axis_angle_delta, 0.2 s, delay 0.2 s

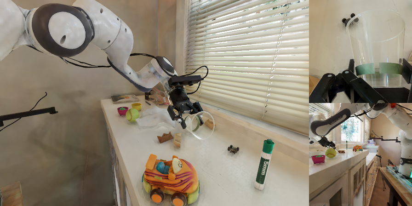R 653 -179 40, -31 -75 -58, -92 39 -1, 72. Camera 185 -462 281, 66 70 -28, 73 -69 -1

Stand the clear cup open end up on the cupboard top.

position: 0.5 -0.1 -1.2; rotation: 0.65 0.54 0.54 1.5; gripper: 7.2
